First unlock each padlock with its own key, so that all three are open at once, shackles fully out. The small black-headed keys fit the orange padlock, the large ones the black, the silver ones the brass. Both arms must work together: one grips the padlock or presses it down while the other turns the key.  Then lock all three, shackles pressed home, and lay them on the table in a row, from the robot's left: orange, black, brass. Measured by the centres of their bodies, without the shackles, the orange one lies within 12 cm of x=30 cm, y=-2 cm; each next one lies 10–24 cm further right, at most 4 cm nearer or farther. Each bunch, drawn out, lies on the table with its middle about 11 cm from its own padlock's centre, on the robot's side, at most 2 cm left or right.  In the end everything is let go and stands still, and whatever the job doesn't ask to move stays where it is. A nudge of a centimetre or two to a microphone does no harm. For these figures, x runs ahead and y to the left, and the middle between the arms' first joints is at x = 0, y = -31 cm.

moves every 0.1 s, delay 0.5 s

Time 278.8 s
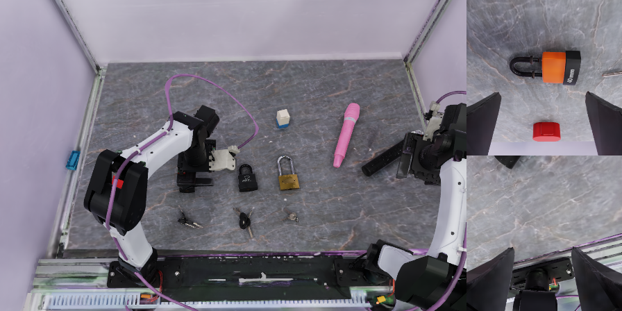C562 R605699340513592538596499472061 L461734360500600500498500400088

hold
hold
hold
hold
hold
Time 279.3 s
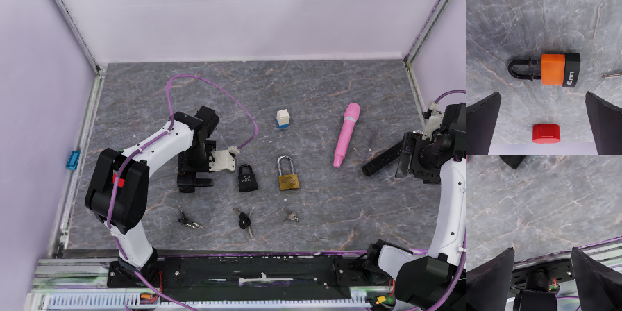C562 R604699340511591539597500474061 L461735359500600498498498400088

hold
L500504501
L501508502500498501500
L501512502
L502513503
L501512503
L502511504502498500500
L501511503502498500500
L501511503502498500500
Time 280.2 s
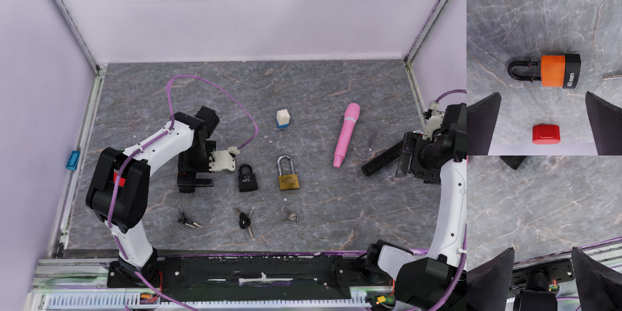C562 R604699340511591540597500474061 L461736359499600498498498400088

L501508503
L501507503
L501507503
L501508502
L501508502
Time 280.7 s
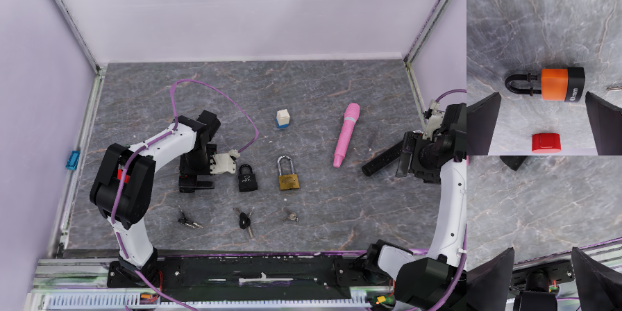C562 R605699340511591540597500474061 L461741359499600497498497400088

L501505503
L501502503
L501500502
hold
hold
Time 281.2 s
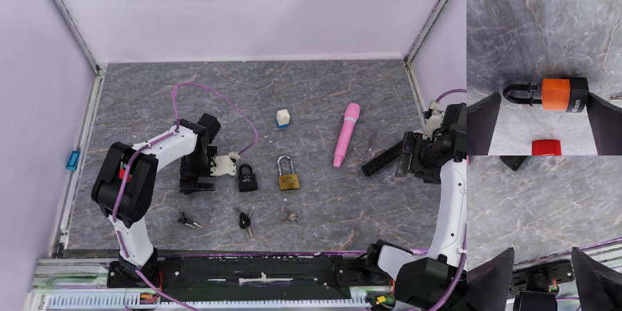C562 R605699340511591540597500474061 L461744359499600497498497400088

hold
hold
hold
hold
L499500500500500500473
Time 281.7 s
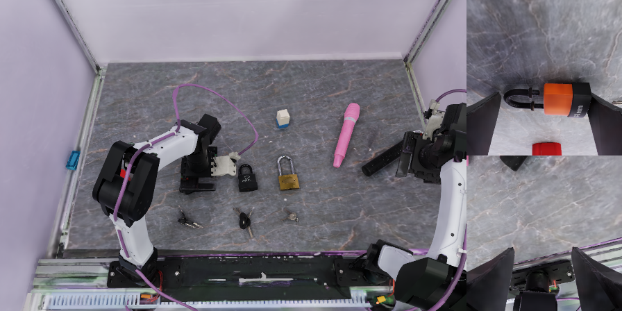C562 R605699340511591540597500474061 L461745360499600498499498400088

L499499501500500500473
L499500501500500500479
L501499502501501499489
L501499501501501500489
L501499502501500500489
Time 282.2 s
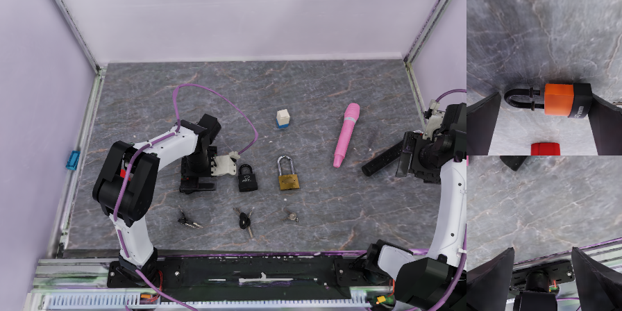C562 R605699340511591540597500474061 L461745360499600498500498400085

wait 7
L501496501
L501493501
L504493500
L506493498
L508493497
L508495497
L507497497
L505499498
L503500498
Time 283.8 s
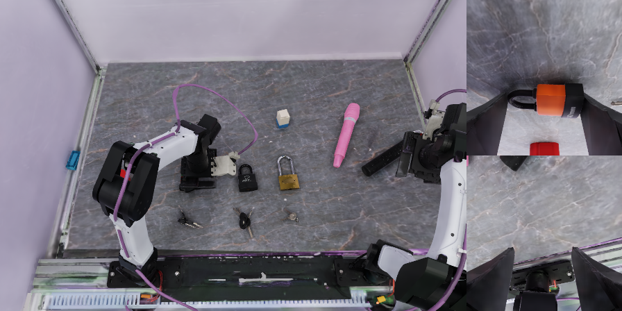C562 R605699340511591540597500474061 L461745360499600498501498400073

L503500498
L503500498
L503500498
L503500498
L503500498
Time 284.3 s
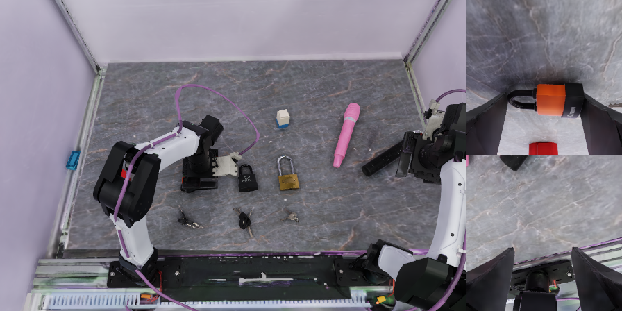C562 R605699340511591540597500474061 L462745359498600498501498400073

L503500498
L502500498
L502500498
L501500498
L501500498
L501500498
L501501498
hold
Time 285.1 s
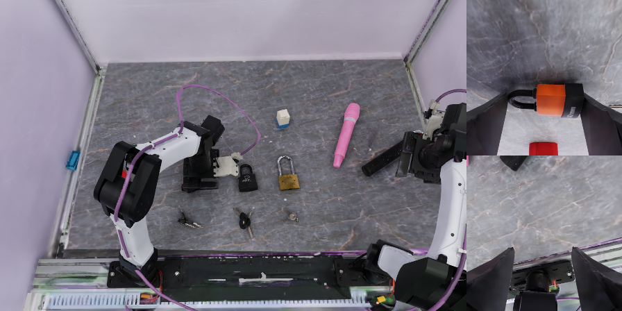C562 R605699340511591540597500474060 L462745359498600499501499400073

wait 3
L501500499499501499517
L501500500499501499517
L500499500499501499515
L498498502
L496493502502500501500
L495488503504500500500
L495478504507500499500
L496469505510500497500
L496463506513500496500
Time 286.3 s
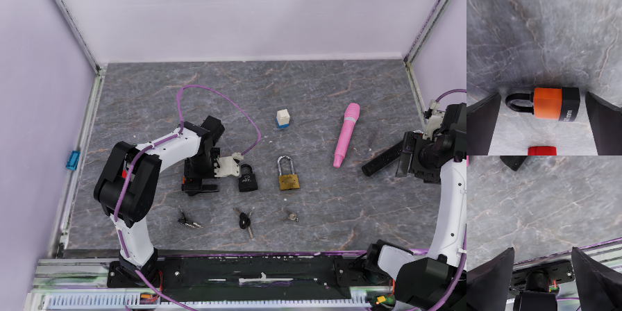C562 R605699340511591540597500474060 L464745359501600498501498400088

L495461504513500496500
L488456500510493497483
L482450498507487498483
L471451493504475497487
L463451491503467496500
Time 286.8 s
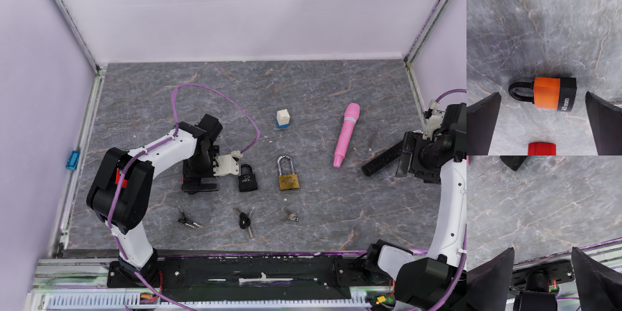C562 R605699340511591540597500474060 L464740359505600504501504400088

L457456491504460495500
L456461489504458495500
L458466488504458494500
L458469488504457494500
L457472488504456494500
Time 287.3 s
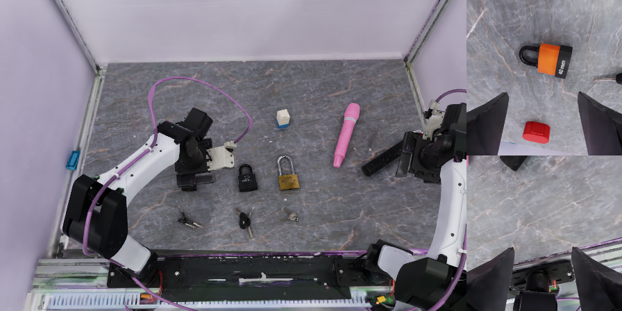C562 R605699340511591540597500474060 L460723357512598517517515403072

L458475487503457494500
L458477487503457494500
L458478486503457494500
L458478487504457494500
L459478487504457494500
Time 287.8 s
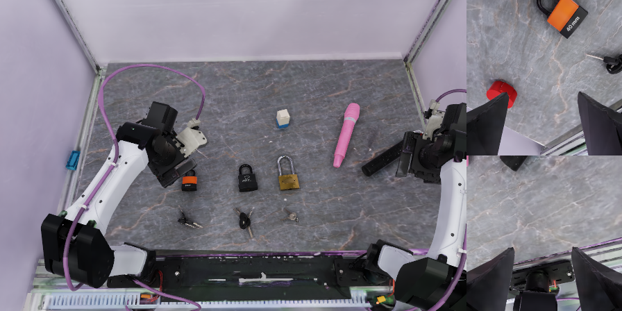C562 R605699340511591540597500474060 L448712353511596527559516421072

L459479487504458494500
L460479488504458494500
L463479489505462495500
L467480491505466495500
L473482493504473497500
